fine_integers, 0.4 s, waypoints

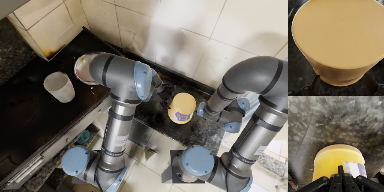R 349 -386 100, 22 53 -82, -92 39 0, 0. L 417 -219 89, -23 -52 -82, -92 39 1, 87. Camera -109 -37 1134, 49 1 -87, 0 -100 -1
34895,-38574,9983,-14340,21613,4555,0,41747,-21950,8910,14307,-21636,4379,8724

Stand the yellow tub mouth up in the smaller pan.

35109,-38002,9980,-14340,21603,4555,0,41846,-22059,8979,14303,-21660,4416,8730
